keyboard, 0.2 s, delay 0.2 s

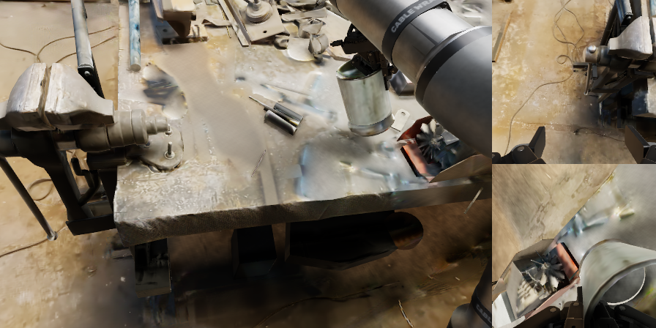R 406 507 628, 52 81 -29, -71 59 37, 5. L -438 330 178, -11 89 45, 95 -3 30, 87. Camera 699, 12 81 58, 99 -14 0

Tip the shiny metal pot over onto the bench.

R> d6 f9 s1 i2 j4 x5
